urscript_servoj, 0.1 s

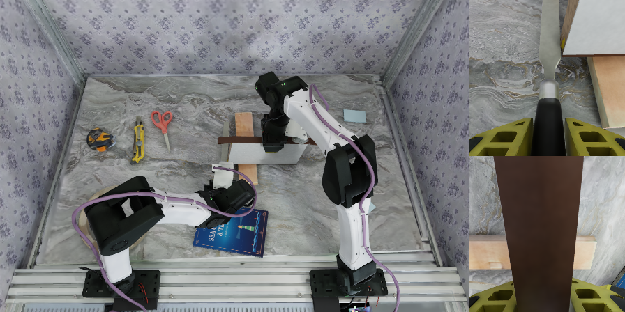R joints 25 122 112 -76 -6 114, 375 -101 126, 0 11 -99, -100 -5 -1, 22. L joints -61 105 48 1 -41 -45, 288 36 42, 78 -1 -63, -2 -100 -2, 20. Camera -144 3 971, 49 0 -87, 0 -100 0
servoj([0.4424, 2.1273, 1.9466, -1.3292, -0.0992, 1.9812]) # right
rq_move(195) # right
servoj([-1.0617, 1.8335, 0.8292, 0.0099, -0.7234, -0.7793]) # left
rq_move(199) # left

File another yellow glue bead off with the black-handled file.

servoj([0.4481, 2.1575, 1.9585, -1.3152, -0.0995, 1.9989]) # right
rq_move(255) # right
servoj([-1.1301, 1.8926, 0.8926, -0.0340, -0.7530, -0.8460]) # left
rq_move(255) # left
